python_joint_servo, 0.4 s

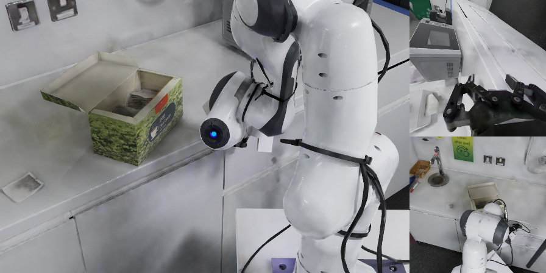R joints -42 12 -21 -147 -124 135 68, 522 124 -10, 85 -28 -45, -45 7 -89, 87. Camera -651 217 784, 81 2 -59, 3 -100 0
arm.servo_j([-0.742, 0.210, -0.366, -2.562, -2.159, 2.350, 1.193])
arm.gripper.move(0.087)

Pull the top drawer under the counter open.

arm.servo_j([-0.750, 0.242, -0.364, -2.526, -2.142, 2.392, 1.190])
